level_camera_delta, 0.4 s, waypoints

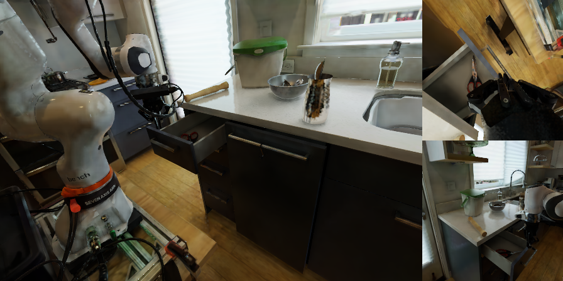R -272 360 790, -2 100 -5, -98 -3 -19, 11. Camera 368, -7 50 86, 99 13 0

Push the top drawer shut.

R467506449505501496489
